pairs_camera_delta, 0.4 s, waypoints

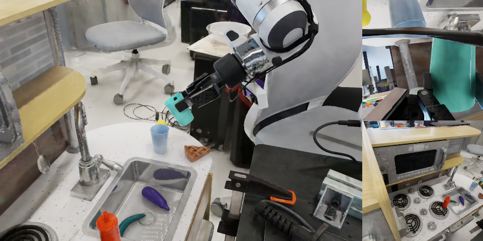R -2 -39 767, -82 55 14, 6 33 -94, 45. Camera 533, 0 -84 -54

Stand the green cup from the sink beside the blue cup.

position x=+3 y=-11 z=+53 rotation rx=+12.8 ry=-2.5 rz=+19.9 grip=-41
